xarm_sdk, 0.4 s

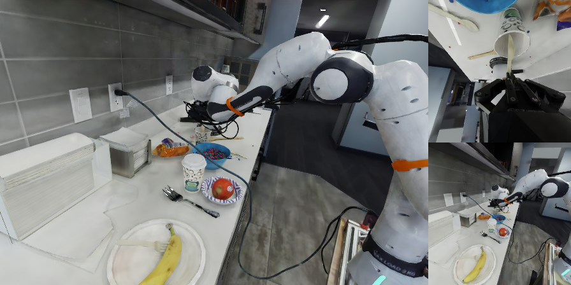R 808 -169 181, 39 -64 -66, 84 54 -3, 8. Camera 194 641 484, 51 -76 -40, -80 -59 11
arm.set_servo_cartesian([808.3, -169.5, 181.3, -177.3, 48.4, 125.0])
arm.set_gripper_position(75)

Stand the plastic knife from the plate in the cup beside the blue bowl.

arm.set_servo_cartesian([805.3, -165.2, 146.5, -179.3, 48.7, 122.5])
arm.set_gripper_position(0)
